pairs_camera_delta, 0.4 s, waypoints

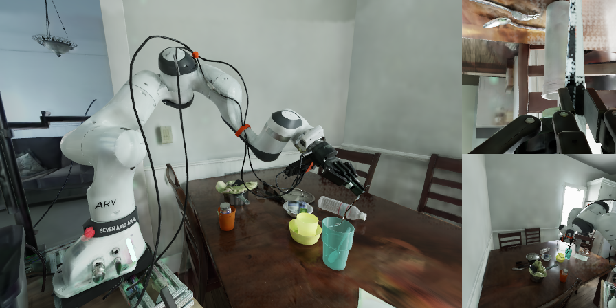R 354 100 519, 46 71 -54, 83 -13 54, 16. Camera 485, -3 -98 -21

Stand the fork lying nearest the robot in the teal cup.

position x=-6 y=+60 z=+21 rotation rx=-6.4 ry=+1.8 rz=-4.0 grip=-16
